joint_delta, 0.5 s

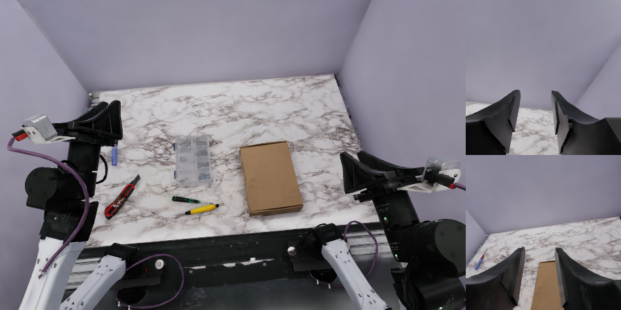R joints 11 23 80 -47 4 16, 101 -287 475, 98 11 16, 16 -94 -29, 37. L joints -19 42 57 10 -7 -28, 268 223 490, 90 -18 40, -36 -81 46, 37. Camera -129 -25 949, 48 -3 -88, -9 -100 -2

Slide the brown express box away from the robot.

R497496452454445393463 L422535473471448495463
